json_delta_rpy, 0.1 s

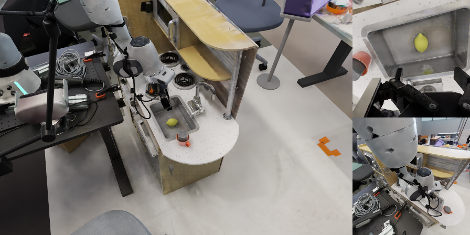R 567 -214 88, 24 -11 -96, 20 98 -6, 87. Camera 311 -945 945, 24 58 -78, 93 -37 0

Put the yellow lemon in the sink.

{"arm": {"grip": 1.00}}
